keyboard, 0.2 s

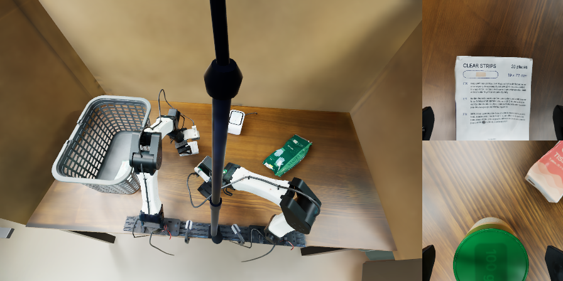R 4 878 326, -28 94 20, 60 1 80, 96. L -109 926 569, 41 91 8, 20 -1 -98, 92. Camera 979, 1 84 54, 100 -1 0

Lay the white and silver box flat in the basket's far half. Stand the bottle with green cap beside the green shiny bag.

R> f10 L> f10 x1
